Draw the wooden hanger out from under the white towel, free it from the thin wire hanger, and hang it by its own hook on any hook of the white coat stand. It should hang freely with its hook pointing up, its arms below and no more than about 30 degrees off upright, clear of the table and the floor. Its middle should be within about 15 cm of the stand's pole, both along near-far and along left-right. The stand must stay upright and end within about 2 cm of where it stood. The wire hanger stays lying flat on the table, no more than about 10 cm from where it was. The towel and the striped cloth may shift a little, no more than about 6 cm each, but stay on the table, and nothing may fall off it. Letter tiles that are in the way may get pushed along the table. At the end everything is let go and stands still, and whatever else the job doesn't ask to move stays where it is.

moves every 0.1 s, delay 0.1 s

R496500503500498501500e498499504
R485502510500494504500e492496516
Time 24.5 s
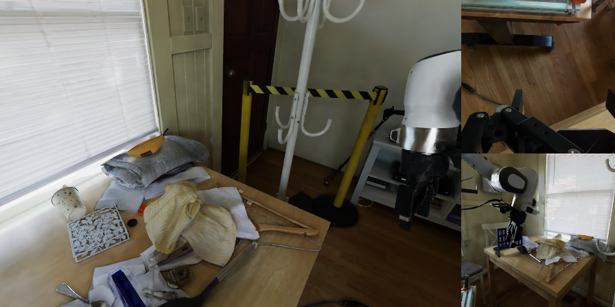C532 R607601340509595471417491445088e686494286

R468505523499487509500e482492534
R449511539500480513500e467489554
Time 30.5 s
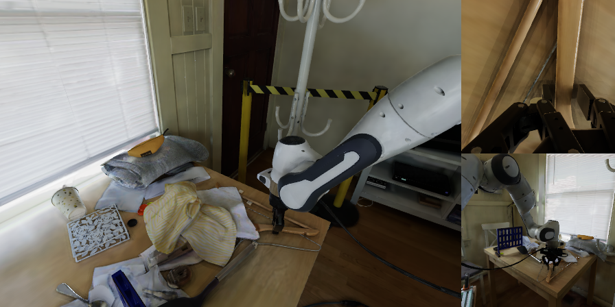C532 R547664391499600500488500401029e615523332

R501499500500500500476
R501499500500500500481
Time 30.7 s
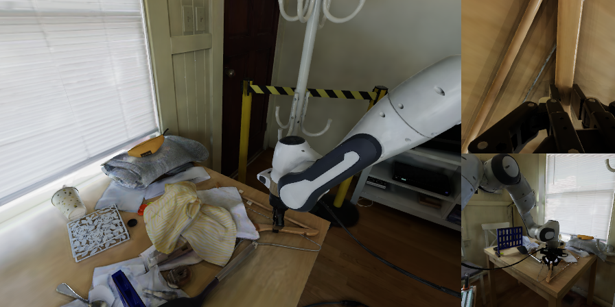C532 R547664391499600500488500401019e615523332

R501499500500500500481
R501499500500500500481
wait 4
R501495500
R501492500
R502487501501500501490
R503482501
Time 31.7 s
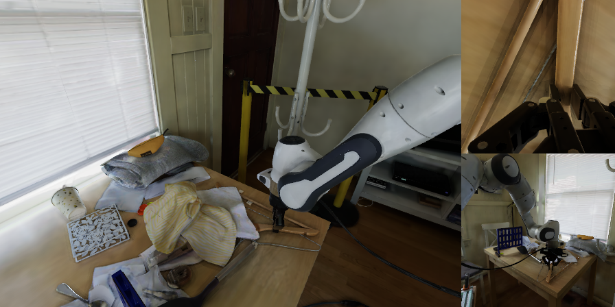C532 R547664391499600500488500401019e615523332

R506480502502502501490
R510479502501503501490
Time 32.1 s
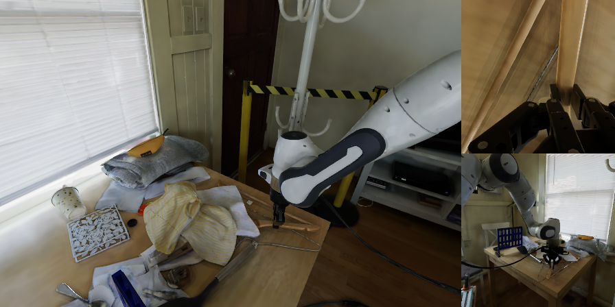C532 R547661393499600501487501401019e617521332

R530488508501509501490
R533490510502511502490
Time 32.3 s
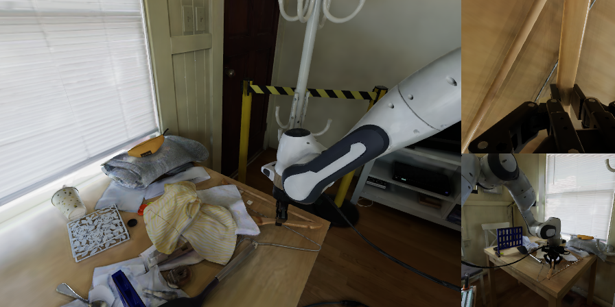C532 R550659394499600501485501401019e618520331

R536491513502513503490
R537492516503515503490
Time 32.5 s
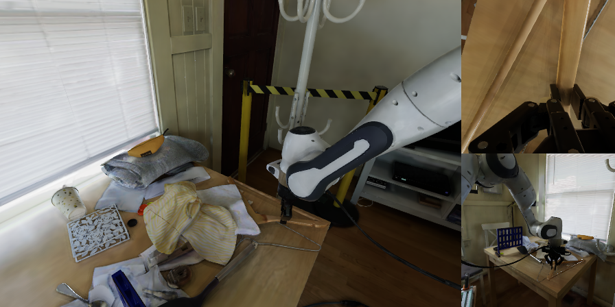C532 R555659396500600501481501402019e619518331

R539492518503516503490
R540493519502516503490
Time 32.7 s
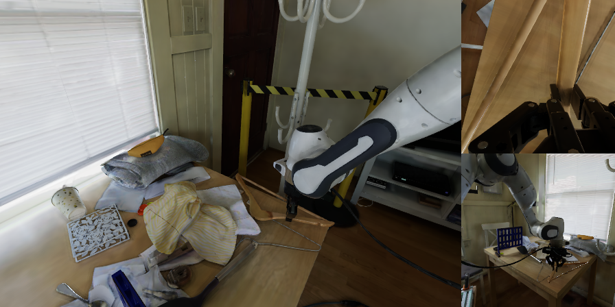C532 R561658399500600501475501403019e621517332

R542491509500517506490
R544489500497518509490
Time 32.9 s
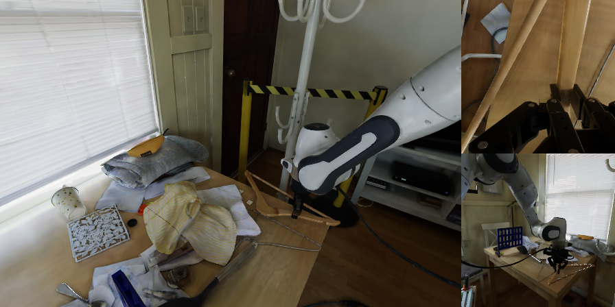C532 R567658402499600501468501405019e623516333

R548485484493519513490
R550481471491519516490
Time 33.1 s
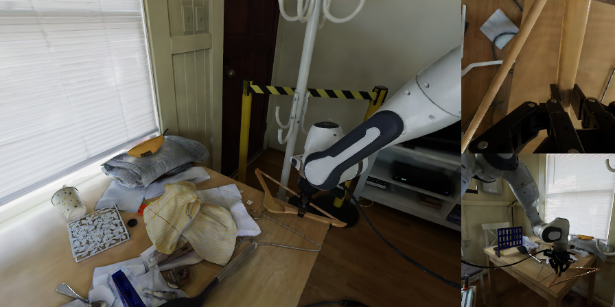C532 R573658403496600498459497409019e626514334

R550476465488519521490
R550473464487519525490
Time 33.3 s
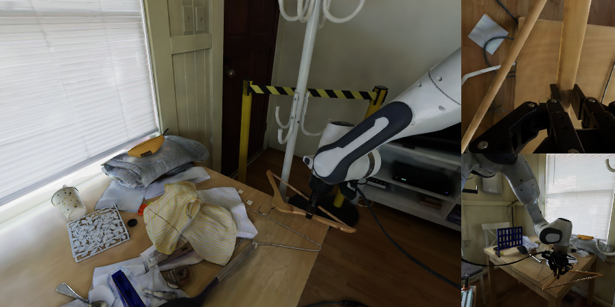C532 R579657399488599492450487414019e632510335

R544471478488519529490
R539472491488520531490
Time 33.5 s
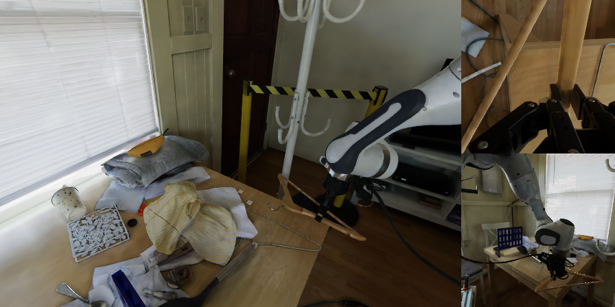C532 R586655394474596486444474421019e640506336

R528473506488519533490
R520476517488519534490
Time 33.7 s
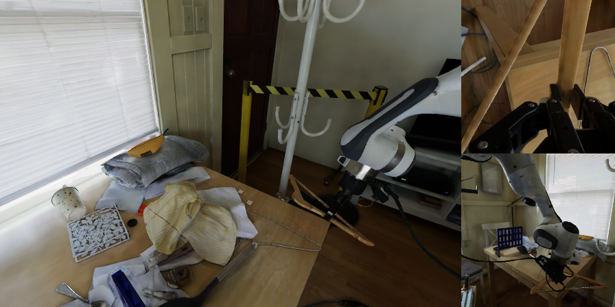C532 R591651393458589483442459430019e647503337

R512479528490518534490
R508483535491518534490
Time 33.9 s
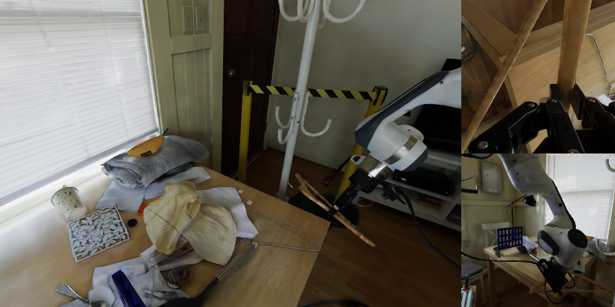C532 R593647396440578482445444439019e652503339

R504488543492517534490
R502494549492517534490
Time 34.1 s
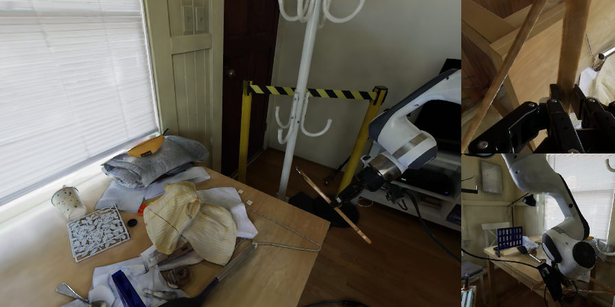C532 R594643400425564486451431447019e655503343

R501500554493516534490
R501505558494515533490
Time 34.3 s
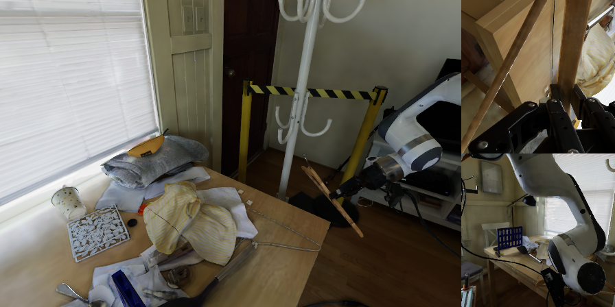C532 R594639407413548491461421453019e657507349

R500509561495514532490
R499512563496513530490
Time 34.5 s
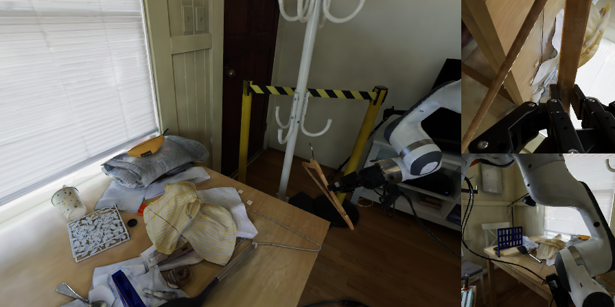C532 R594637415405532498472414458019e659512356

R497515560497510525490
R496517556497507521490
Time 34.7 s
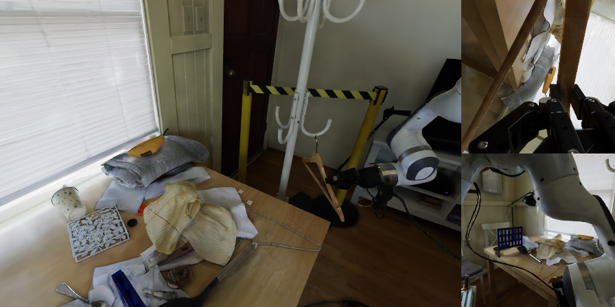C532 R595636425402517505483410460019e660520364

R495518548498504514490
R495517541498502510490
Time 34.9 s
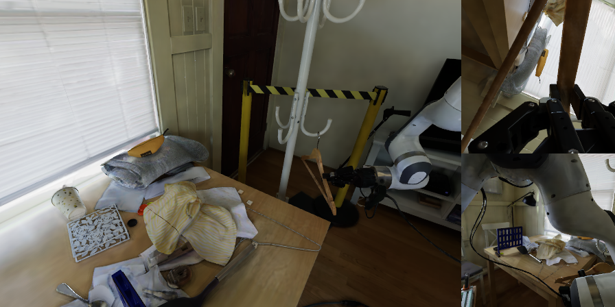C532 R595637433401506509490409460019e661527370

R495515530497501505490
R496512521496500503490
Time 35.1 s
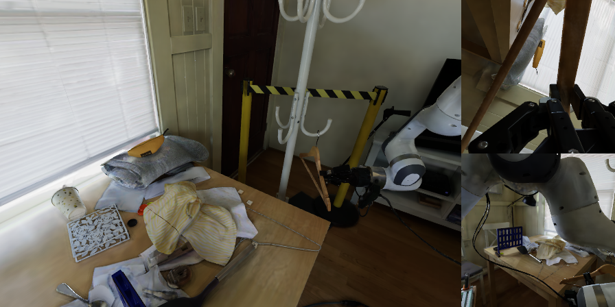C532 R594639439401502511494409459019e662532374

R497510512495499502490
R498508506495499501490
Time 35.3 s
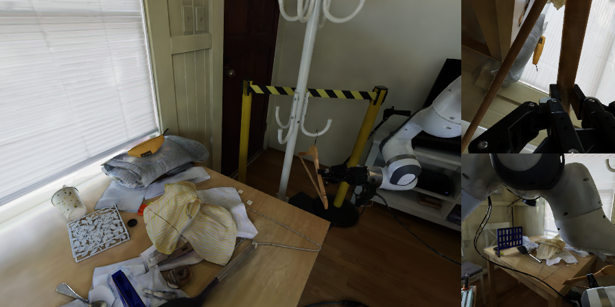C532 R594639442401501511495409459019e662535375

R499508502495499501490
R500508499495500501490
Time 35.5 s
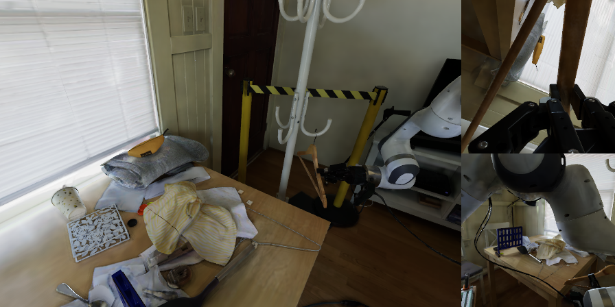C532 R593639443401500511495409458019e662536376

R500508498495500501490
R500508498495500501490
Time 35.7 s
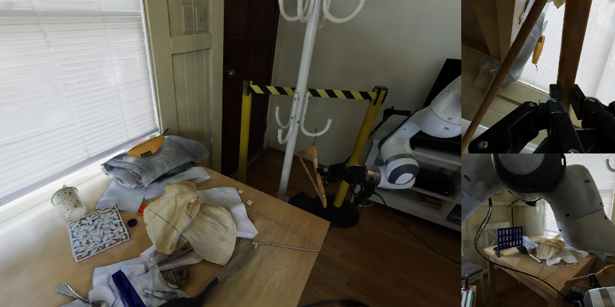C532 R593639443401500511495409459019e662536376

R501508499496500501490
R501506500497499500490
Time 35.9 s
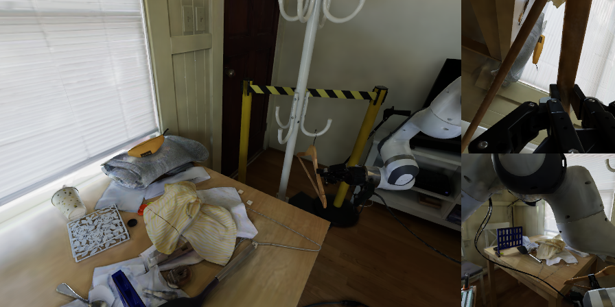C532 R593640443401500511496408461019e662536376

R501503500
hold
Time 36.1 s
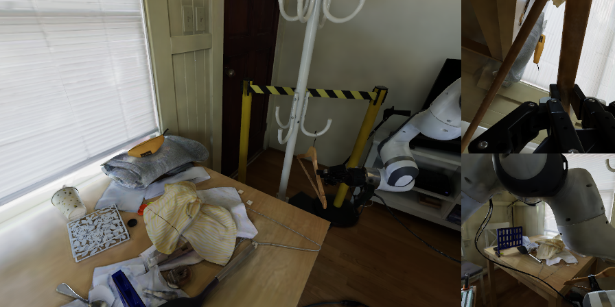C532 R593641443401499511496407462019e663537377

hold
R499499497
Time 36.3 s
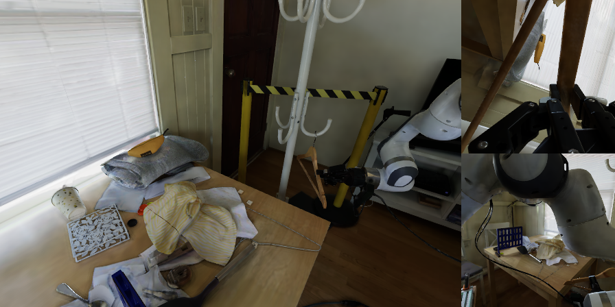C532 R593641444401499511496407463019e663538377

R500500497
R500500497
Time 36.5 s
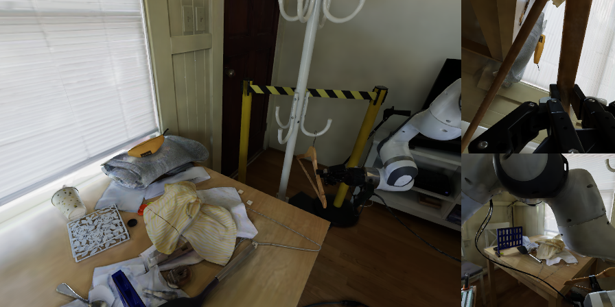C532 R593641443401499511497407463019e663538377

hold
hold
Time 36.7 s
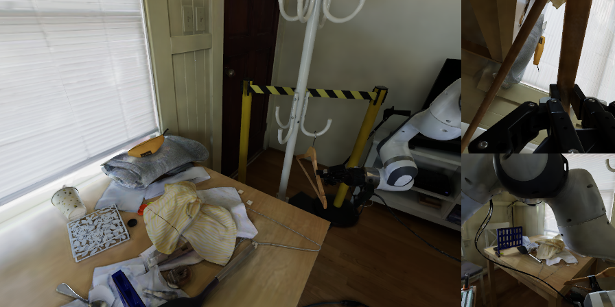C532 R593641443401500510497407463019e663538377

hold
hold
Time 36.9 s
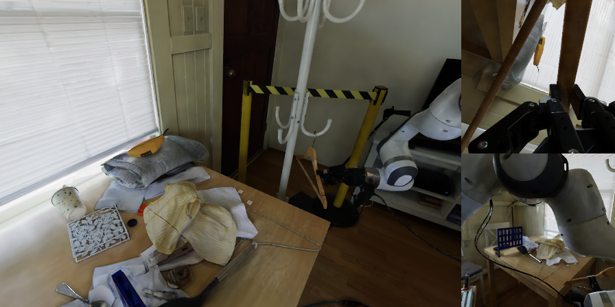C532 R593642443400500510497407463019e663538377

R501501506501501500490
R502503511503502500490
R504507522505503500490
R505512532508504500490
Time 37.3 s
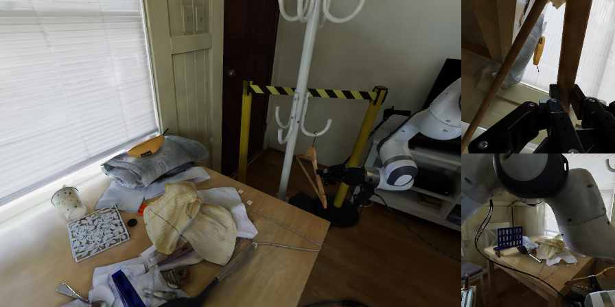C532 R593641444401499510497408462019e663538377

R505517538509504500490
R505520540509505500490
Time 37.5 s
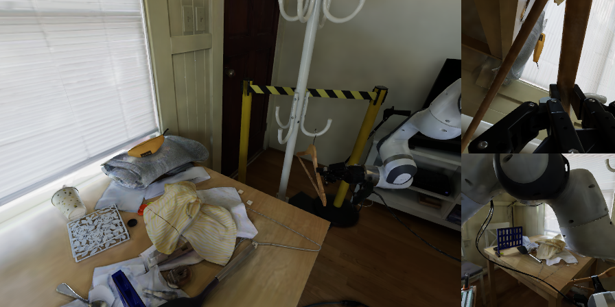C532 R594641447401499511496409459019e663539378

R503522538509505501490
R502522535509505501490
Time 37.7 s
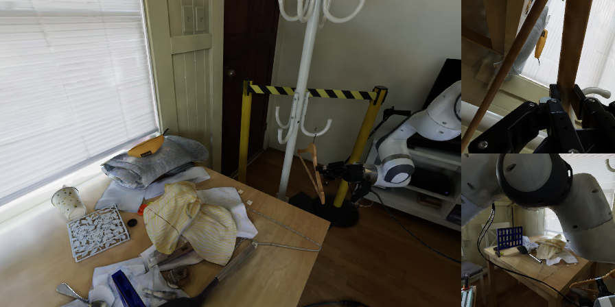C532 R595642452401499511496410456019e664543379

R500523531508505501490
R498523527507505501490
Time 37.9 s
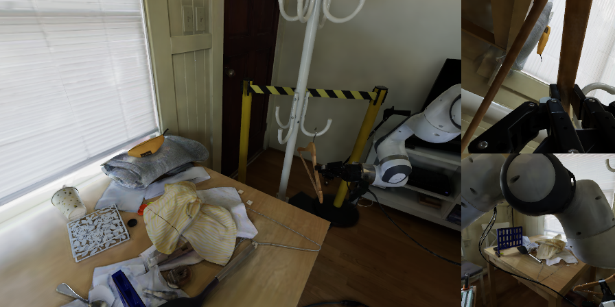C532 R596645456401498513496412453019e664546381

R497523523507505501490
R497523520506504501490
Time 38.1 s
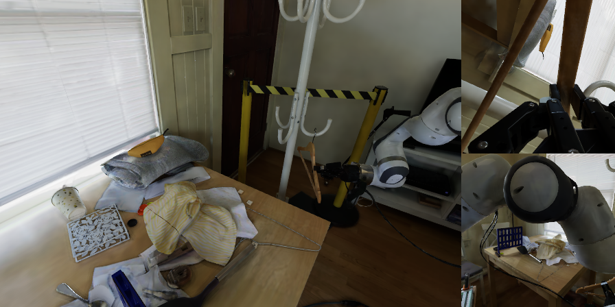C532 R596647458401498513495413451019e664550382

R497522517506504501490
R497521516505504501490
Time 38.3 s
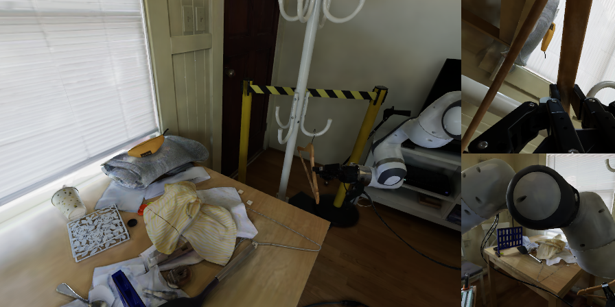C532 R596650460401498514495414450019e664553383

R498518513504504501490
R498516512503504501490
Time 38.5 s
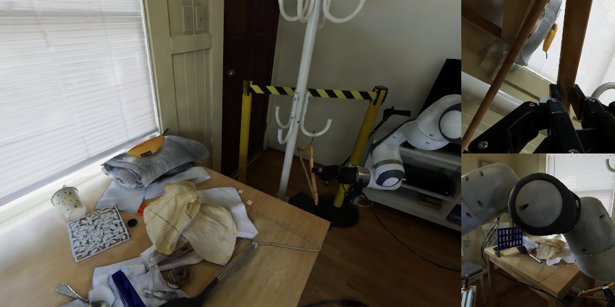C532 R596652461401498514495414449019e664555383

R498512510503504501490
R498509509503504501490
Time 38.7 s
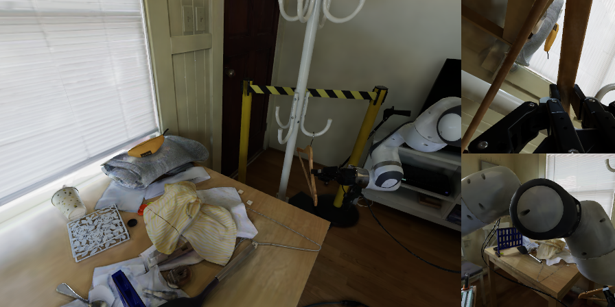C532 R596653461401498514495415448019e664557384

R498506509503504501490
R498506508502504501490
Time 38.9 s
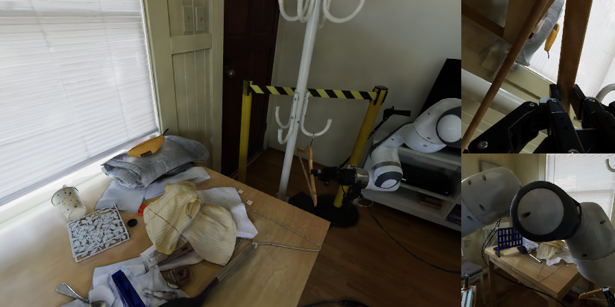C532 R596654462401497514495415448019e664557384

R498506507502504501490
R498506507502504501490
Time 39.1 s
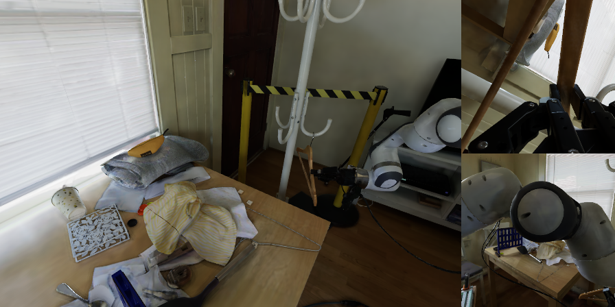C532 R596654462401497514495415448019e664558384

R499506506502503501490
R499505504
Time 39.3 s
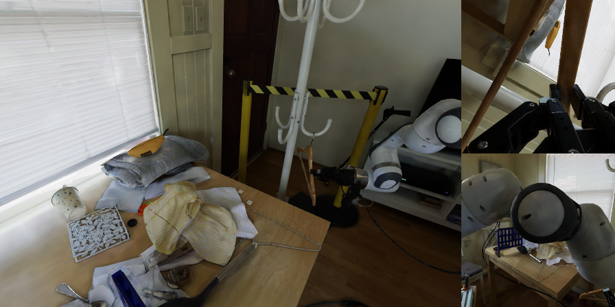C532 R596654463401496516494415447019e664558384

R500502503
hold
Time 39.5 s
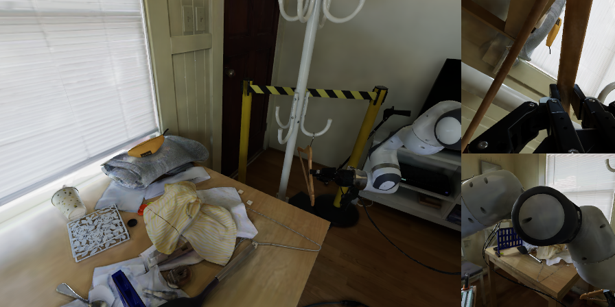C532 R595655464402496517494416446019e664559384

hold
hold
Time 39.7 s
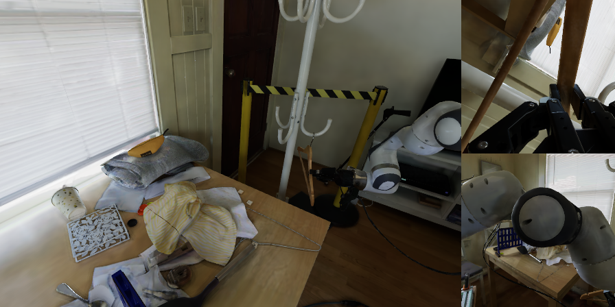C532 R595655464402496517494416446019e664560384

hold
R500500499499500500535
R500500499499500500535
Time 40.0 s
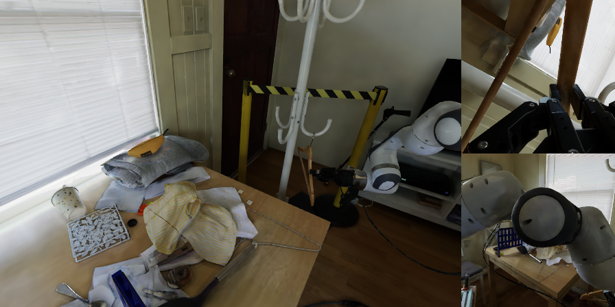C532 R595655464402496517494416446019e664560384

R500500499499500500534
R500500499499500500525
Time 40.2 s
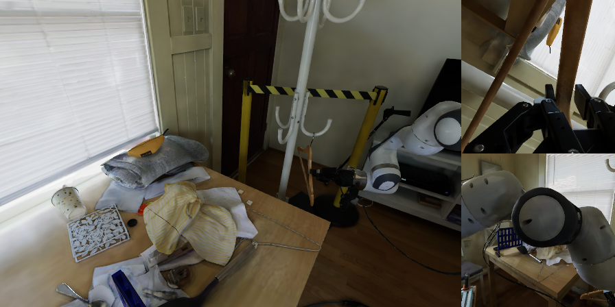C532 R595655464402496517494416446033e664560384

R500500499499500500516
R500500499499500500506
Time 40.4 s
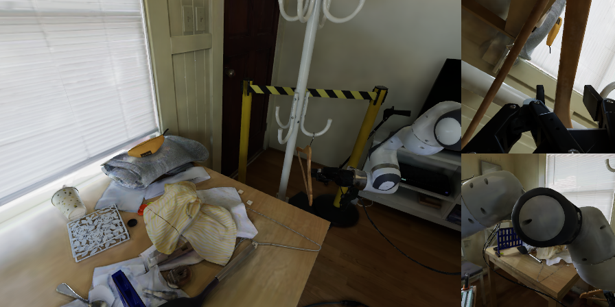C532 R595655464402496517494416446050e664560384

hold
hold
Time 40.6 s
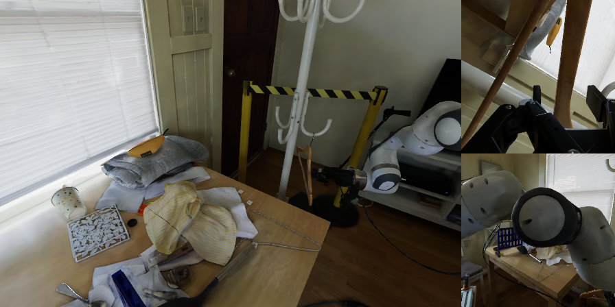C532 R595655464402496517494416446053e664560384

hold
hold
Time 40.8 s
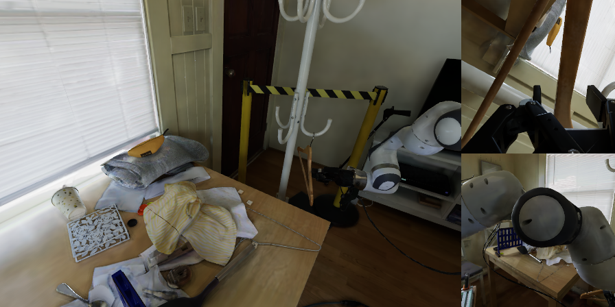C532 R595655464402496517494416446053e664560384

hold
hold
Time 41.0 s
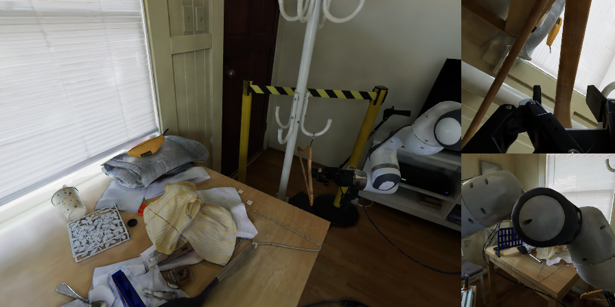C532 R595655464402496517494416447053e664560384

hold
R505500498
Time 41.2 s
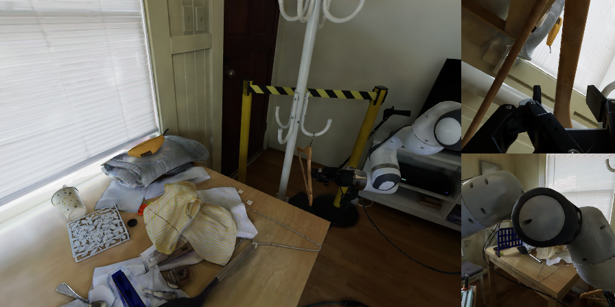C532 R595655464402496517494416447053e664560384

R510500497
R523499493
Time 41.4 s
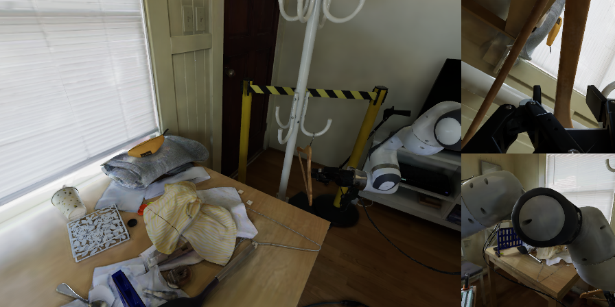C532 R596655464402496518494415447053e664560384

R535498489
R542494482
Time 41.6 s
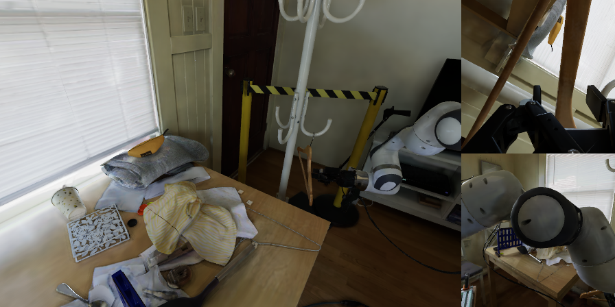C532 R598656464402496519493415448053e665560384

R546489475502497500500
R540485472503497500500
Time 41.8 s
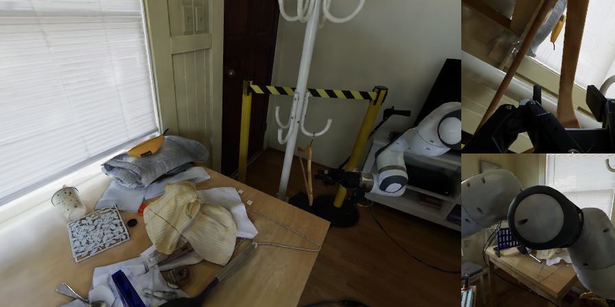C532 R604657463402496520493414449053e668559384

R532482471503497500500
R521482475503497500500
